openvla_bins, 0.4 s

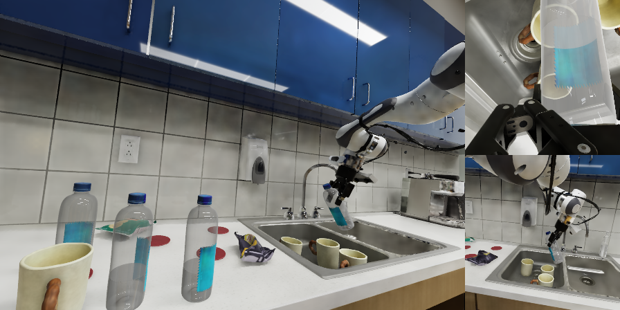R 443 209 828, -46 88 -9, 4 -8 -100, 67. Camera 271, 8 -99 6

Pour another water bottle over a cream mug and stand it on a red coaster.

44 114 124 127 129 149 81
